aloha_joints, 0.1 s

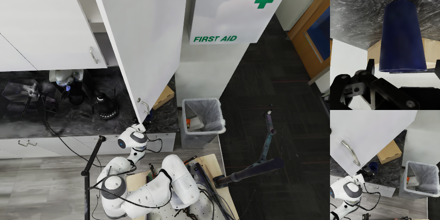R joints -74 -67 116 -148 6 181 94, 509 106 112, 65 -52 -55, 64 77 2, 88. Camera -60 96 1356, 43 -11 -90, -25 -97 0
[-1.299, -1.172, 2.029, -2.579, 0.112, 3.158, 1.646, 1.00]

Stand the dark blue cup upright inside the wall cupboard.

[-1.354, -1.208, 2.050, -2.544, 0.105, 3.188, 1.640, 0.99]
